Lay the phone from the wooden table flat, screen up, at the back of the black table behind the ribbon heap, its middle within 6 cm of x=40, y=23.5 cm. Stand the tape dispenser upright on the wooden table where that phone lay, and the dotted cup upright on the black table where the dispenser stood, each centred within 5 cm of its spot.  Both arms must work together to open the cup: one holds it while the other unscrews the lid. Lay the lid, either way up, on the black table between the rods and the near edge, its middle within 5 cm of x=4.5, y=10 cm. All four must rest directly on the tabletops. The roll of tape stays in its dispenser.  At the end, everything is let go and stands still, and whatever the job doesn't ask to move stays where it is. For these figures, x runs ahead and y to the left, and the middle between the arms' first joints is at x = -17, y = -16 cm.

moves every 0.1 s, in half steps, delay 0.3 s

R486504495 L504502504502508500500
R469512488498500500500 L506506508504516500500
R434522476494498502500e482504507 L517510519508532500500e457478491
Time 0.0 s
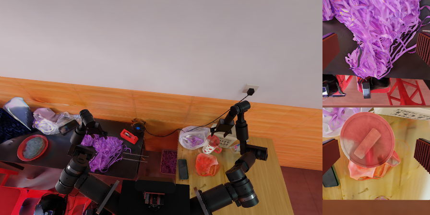C556 R617801389502600500600498492087e649769348 L389813387500600500600500494088e360785349

R408530466492496502500e473506510 L526514528512548499500e447474487
R391538457490494503500 L526518532512556497500
R381542453490494503500 L530518534512558495500
R379548451488494503500e439522512 L532518534514560493500
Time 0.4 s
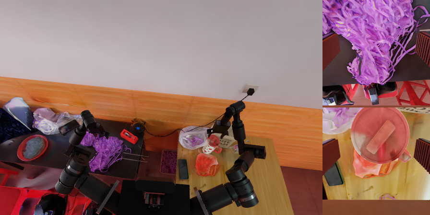C556 R609804386502600498600498491087e646770349 L394815390502600505597499475087e357783348

R381554451488494503500e448516507 L534520534511560491500
R391566451486492503500 L532520534509558489500
R397576448484492503500 L532520534509560487500
R411592449482492501500 L534520534507560488500
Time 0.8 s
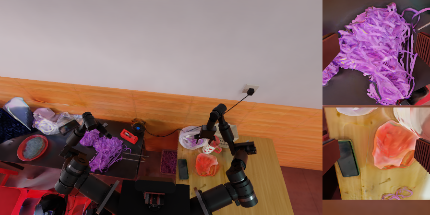C556 R586813377501600491600498493087e634774351 L402818398511599512575500433087e350781345

R421602451480492501500e459532480 L534520536505558486500
R433610450478492501500e467530478 L534520536501558486500
R443614451478492499500 L534518536501558486500
R457612453484494499500 L536516536499558484500
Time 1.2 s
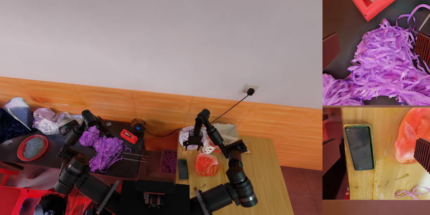C556 R567829368501598480600499499087e624781349 L410822405525596510536501407087e348780344

R467606454488496501500 L536518536497558484500
R482578465492498500500 L538522536495558486500
R493550476 L540526534493556486500
R497524486 L543544523493540490500
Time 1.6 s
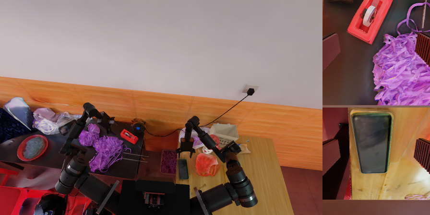C556 R557851360502595468600499504087e618786345 L418825412538593497489501401087e352777351

R498508492 L543560515494526494500
R498502496 L532556506496514498500
R496502496 L520542501
R496502496 L508524498
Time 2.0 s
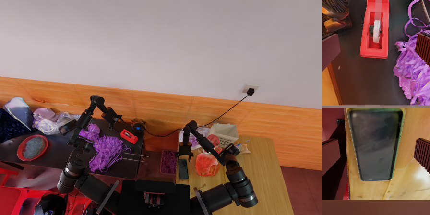C556 R556860356503594466600499505087e617789341 L426832418542589480455501411087e363772363

R496502496 L500510496
L496504498
L496504498
L496502498
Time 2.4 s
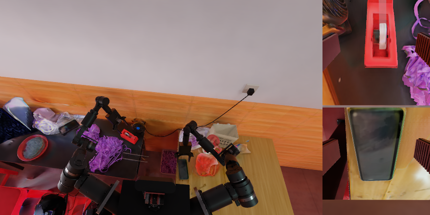C556 R556860356502594466600499505087e617790341 L431838419542588477451500413087e369773364

L496502498
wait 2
R502512494 L504512496500500500492
R501524490 L509522491500500500492
R501534484 L519550481500500500493
R501538482 L526572474
R503538484 L523574477
R503534486 L517564485
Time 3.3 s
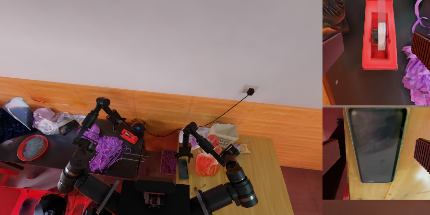C556 R556863355502594466600499505087e618791340 L432842417541588477452500413079e369775363

R501528488 L509546491
R501524490 L504534496
R500514494500500500477 L500518498498500500467
R500504498500500500477 L500506500498500500467
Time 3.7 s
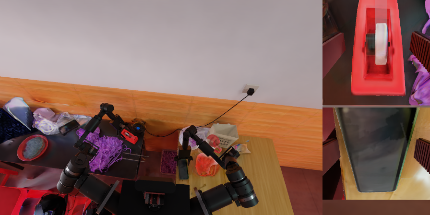C556 R556871352502594466600499505087e618793337 L436855414541588477452500413077e371780359

R500500500500500500483 L500500500500500500474
R496498498500500500487 L500500500500500500484
R498496500500500500487 L500500500500500500484
R502500500500500500487 L500498500500500500484
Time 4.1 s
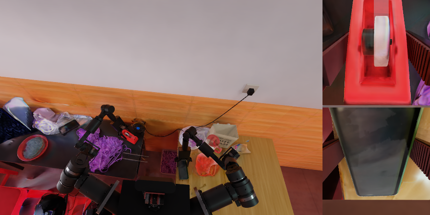C556 R556873351502594466600500505078e619794335 L435859414541588477452500412061e372781359

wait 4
R498482506 L498484500
R499466512 L496466502
R505434522500504500490 L500432498
R514408529500510500490 L502406494
R541404522502530500490 L526418466502498498490
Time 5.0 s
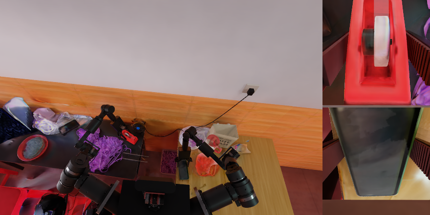C556 R556871351502594466600499505078e619793336 L435858413541588476451499413061e371781359

R569412508502548500490 L546440439
R580426503500554500490 L569466410502496498490
R577434507500556502490 L580482397502494500490
R556446525500558502490 L592490396502496498490
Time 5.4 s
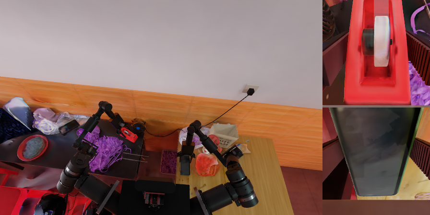C556 R561853355497594466599499488078e623790339 L438842409541588477453499412061e369780358

R537456542500558500490 L598494400502494498490
R514468559502558500490 L609498413502490498490
R498476568502558500490 L617500421500490498490
R485484579500558502490 L626504432500488498490
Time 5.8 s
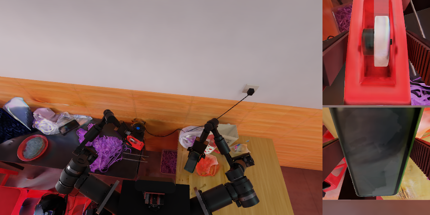C556 R574841358483594470585498448078e635791332 L454838389542589480459499409061e370789350

R473488588500558502490 L631506442502486498490
R466492594502556502490 L633506446502486498490
R462494594502554502490 L633506446502488498490
R470496570500540500490 L633506448502486498490
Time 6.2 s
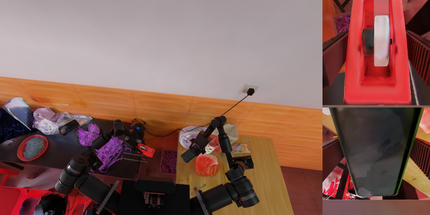C556 R573836372473594480556498417078e633792333 L477839374544589485469499405061e382795345

R479496545500524500490 L633506448500486498490
R489498523502512500490 L633506446500486498490
R494498506 L635506446502486498490e580484505
L635506446502486498490e579474515
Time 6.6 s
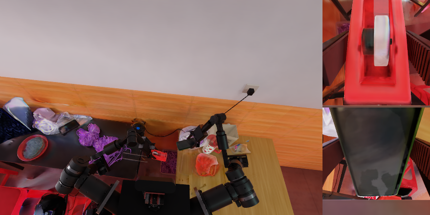C556 R567836389468594491525499403078e626793336 L503841365545589491481499402061e399798342

L631506450502486500490
L627514452502486500490
L629520448502488498490e590464497
L598548464500492498490e559468508
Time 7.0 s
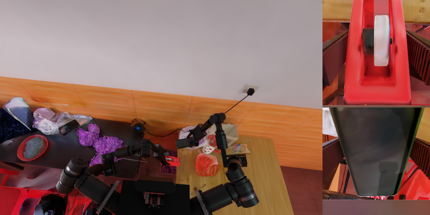C556 R566835391468594493521500402078e625793337 L529844354546589496494499400061e416796341

L569570484
L538570494
L522558497e509488511
L512540495e501482524
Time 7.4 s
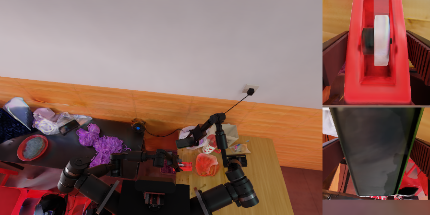C556 R566835391468594493521500402078e625793337 L552851346547588500502499400061e431790340

L502528504
L500514504
L502504500e500494508
L504498500e501492510
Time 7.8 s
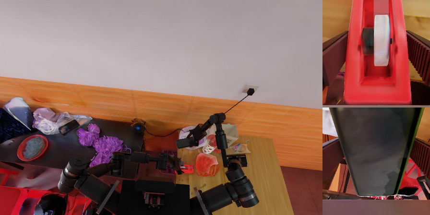C556 R566835391468594493521500402078e625793337 L555862345547588500502499400061e433789341

L502498502
hold
L504498500
hold
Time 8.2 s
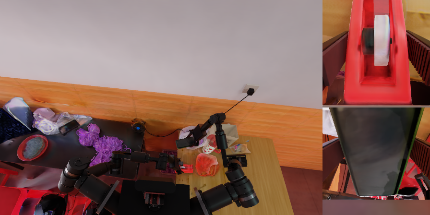C556 R566835391468594493521500402078e625793337 L555864345547588500502499400061e432788342

hold
L500500500500500500525
L500502500500500500525
L500502500500500500523e500480526
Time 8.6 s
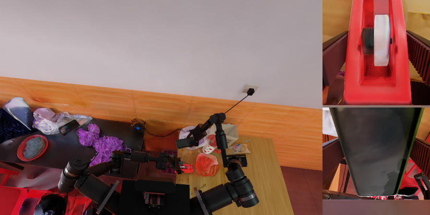C556 R566835391468594493521500402078e625793337 L555864346547588500502499400061e432788343

L498506500500500502508e500474534
L492488506
L490472501
L482434499
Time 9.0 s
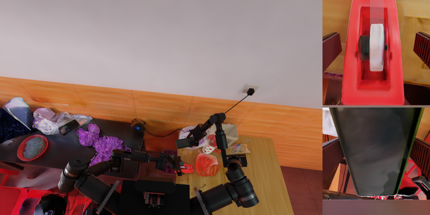C556 R566835391468594493521500402078e625793337 L556863345548588500502499400084e432786345

L474404500e482456561
L470382500e482442571
L464376504
L471382524502496500500
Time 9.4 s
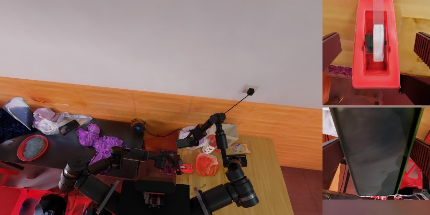C556 R566835391468594493521500402078e625793337 L554853345547588500502499400085e431782350

L477392543500494500500
L489426579500490502500e499434548
L501454608500484504500e503432542
L508480630500482506500
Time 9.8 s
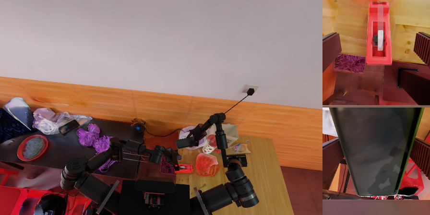C556 R566835391468594493521500402078e625793337 L548829348547588501503500400085e430772361

L514492631498482504500
L515502613498482504500
L516508593498484504500
L517518553498490502500
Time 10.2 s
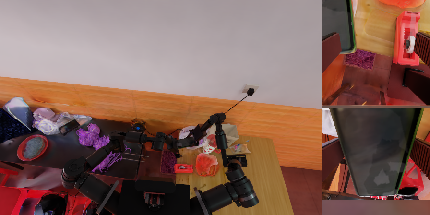C556 R566835391468594493521500402078e625793337 L548821370544590506513500401085e431762367

L518526525
L510518505e506488502
L502506502e498486506
hold
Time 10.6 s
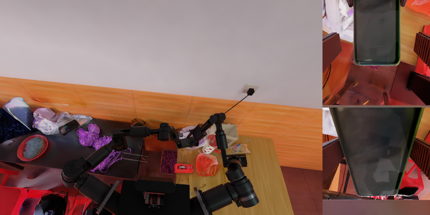C556 R566835391468594493521500402078e625793337 L551823387542590509522500402085e435757368

hold
hold
hold
hold
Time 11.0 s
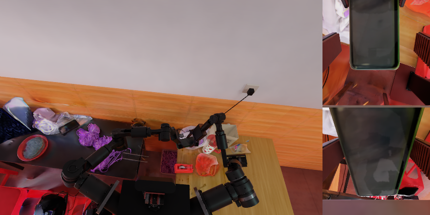C556 R566835391468594493521500402078e625793337 L552825386542591508521499402085e436756368

hold
hold
L506516504
L514532505
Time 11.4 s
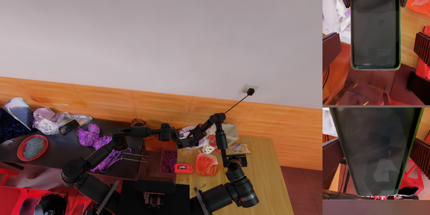C556 R566835391468594493521500402078e625793337 L552825387542591509521500402085e436756368

L516538505
L516538503
L514534503e514494493
L512532501e512490497
L506518502500500500479
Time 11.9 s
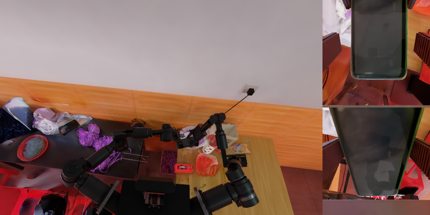C556 R566835391468594493521500402078e625793337 L554830389542590509522500402085e438756366

L502506502500500500479
L500500500500502500484
L500500500500500500486
L500500500502500500486
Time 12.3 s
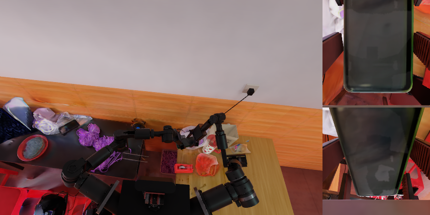C556 R566835391468594493521500402078e625793337 L556836389542590509522499402080e439756365

L500500500502500500486
hold
hold
hold
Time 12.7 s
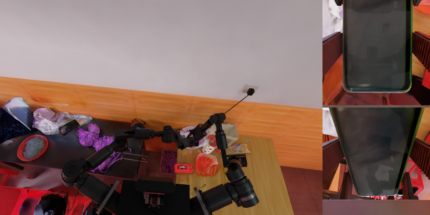C556 R566835391468594493521500402078e625793337 L556836388542590509523499403078e439756365

hold
R502500500498500500514
R502500500498500500508
R500500500500500500507
R500498502
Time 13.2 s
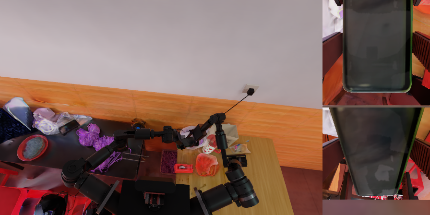C556 R566835391468594493521500402078e625793337 L556836388542590509522499403078e439756365

R506484502 Le500482508
R512468503 Le500478508
R528438504500502504500 L482494507
R544416503498506508500 L464492508
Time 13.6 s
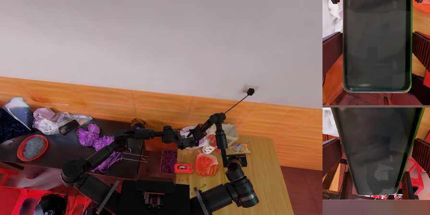C556 R566835390467594492521499402084e625792337 L556836388542590509521500402078e439756365

R566418496499514518500 L423488517
R579428489498522526500 L389484525
R591438482496528530500 L368482534
R593440480498530532500 L362480532498500502490
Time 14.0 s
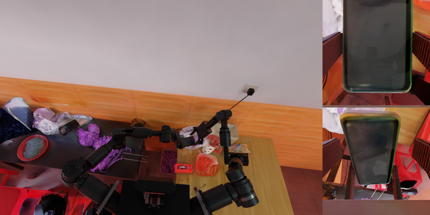C556 R573822390462592493518500402084e628790340 L552834389542590509521500402078e433755369

R595446478500532532500e559514444 L358480533
R597450478502532532500e564512436 L358480531
R603464476504532530500 L357482529e368508498
R607478473506534528500 L357482527498500500490e371508488
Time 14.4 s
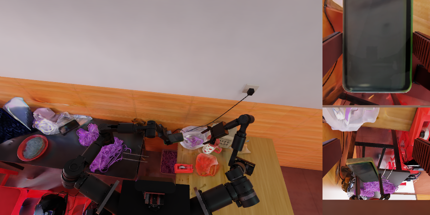C556 R590808387442582500499500400084e636792333 L526829396542590509521501402078e409756376

R604504472505536524500e568516366 L359482525
R602524470505538518500e606494301 L357482525
R600550460501536510500 L357482525
R595566454498536506500 L359482525
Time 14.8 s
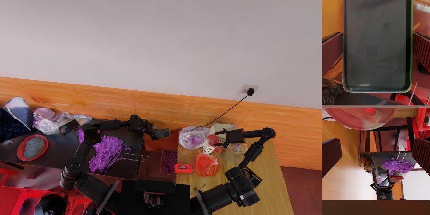C556 R608802383430569516479500402084e644795322 L501825402542590510520501402078e386758377

R579570445498538502469e510474309 L359486523496500500490e397484456
R568572434498542500469 L359488521e403486450
R540574433496538496476 L361494518
R518574439494534494500e434490372 L361498518
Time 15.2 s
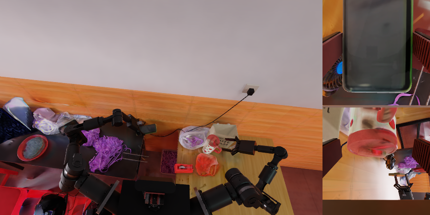C556 R629811376431561539451500413080e658794280 L469819410542590509519501402078e360754370

R498558468496518496506e465482416 L361502516
R489546491496506498500 L361506516496498500490
R492522502 L363518516496500500490e442482443
R498508502e519472479 L365528518e455490449
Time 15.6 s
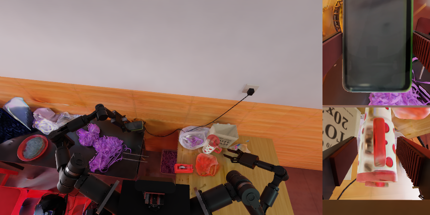C556 R637825365444564553431500427051e651791252 L441817416542590509518501402078e341750359

R500500502e528462472 L381554523496504498490
R500502496 L394576529496508498490
L432604532494510498490
Re517474483 L462622538496514498490
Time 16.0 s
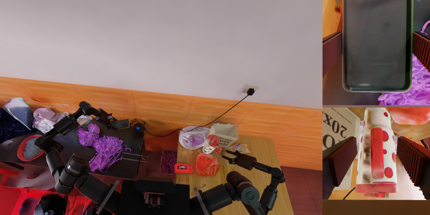C556 R635829365445564554430499429051e650788247 L412821421542591508515502401078e331748348

Re525462476 L488630537496516498490
R498502496 L498630538496516498490
L508606526498510498490e572554538
L513582513e553542521
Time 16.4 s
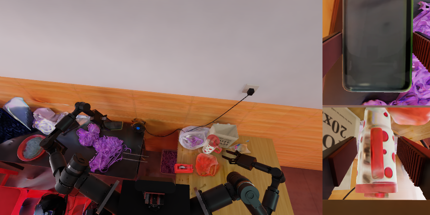C556 R636829365445564554430500429051e653785245 L396843429542591502504501400078e335755350

Re521468483 L514552507
Re521468483 L512532505
L510512505
L508500506
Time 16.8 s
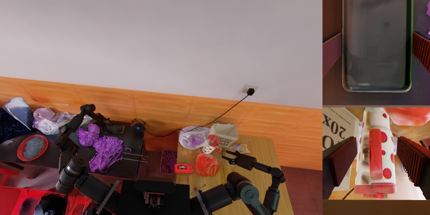C556 R635829365445564553430499429051e655782244 L395865433542591498497499400078e347765356

L508496506
L508496506
L508496506
L508496508
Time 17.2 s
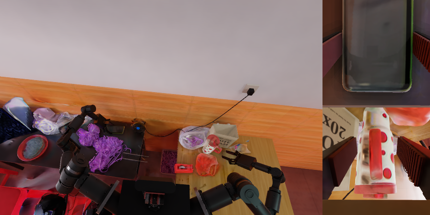C556 R635829365445565553430499429051e657779242 L395867433542591498497500400078e349767356

L508494508
L508494508
L508496506
R493510510 L508496506500500498514
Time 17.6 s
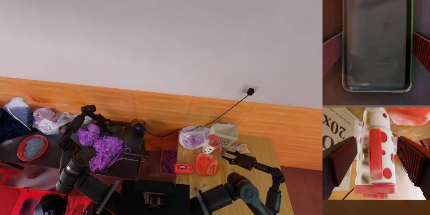C556 R635829365445564553430499429051e658779242 L395867433542591498497500400078e349767357

R483520521 L508496506500500498508
R466540536500500500492 L508496508500498500507
R451554549500500500492 L508496506
R455546543500500502493 L506478506
R466534532 L502464504
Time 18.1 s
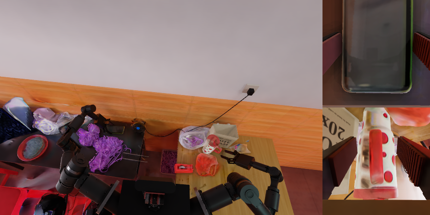C556 R633832368445565553430499429051e657781244 L395868433542591498497499400082e350767357

R477526523e497512516 L494426500
R481520519 L492394496
R491512509 L485382491
R496504502 L485382485
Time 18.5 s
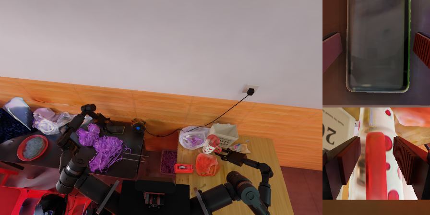C556 R625841375445564553430499428042e655786249 L396862433542591498497499400083e347764357

L489414487
L494446492
R500500500500500500467 L498476496e494498494
R500500500500500500467 L500492500e500506498
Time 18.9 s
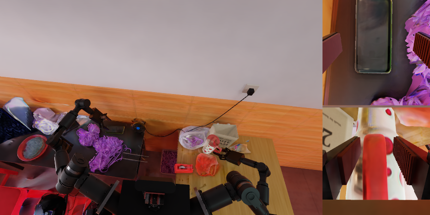C556 R623843377445564553430499429042e655787251 L394840431543590498497500400083e339756354

R500500502500500500477
R500500500500500500489 L504500500
R500500500500500500489
R500500500500500500489
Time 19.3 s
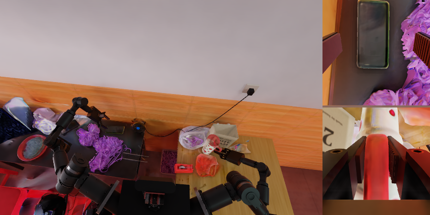C556 R624843377445564554430500429021e655787251 L393835431542591499497500400083e337755353

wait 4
R500490498
R500478498
R500456496
R500436498
R500444500
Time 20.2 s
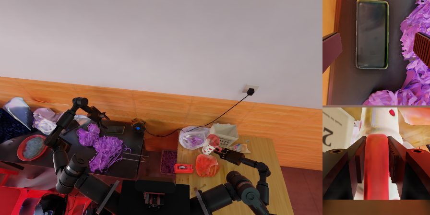C556 R623842377445565553430499429021e656786250 L393835430542591498497500400083e337755353

R500462500
R500482500
R498492502
R498496502
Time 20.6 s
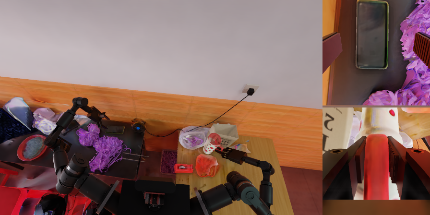C556 R624833376445565553430498429021e658784250 L393835430542591498497500400083e337755353

R500496502
R500496502
R500496502
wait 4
R494490496500492500490
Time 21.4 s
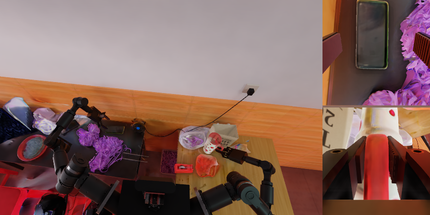C556 R624831376445565553430499429021e660783250 L393835430542591498497499400083e337755353

R490482493500484500490
R475460487500466500490
R461444480500450500490
R433434482500440500490
R411434487500436500490
R392452499500444500490
